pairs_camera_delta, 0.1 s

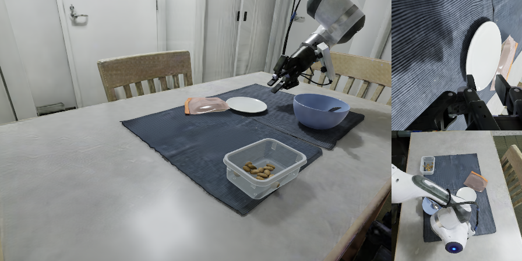R 271 -153 847, -72 69 -1, -55 -58 -60, 32. Camera 314, 5 -89 -46

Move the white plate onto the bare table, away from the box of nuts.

position x=-2 y=-1 z=+0 rotation rx=+0.2 ry=+0.0 rz=-0.1 grip=-1
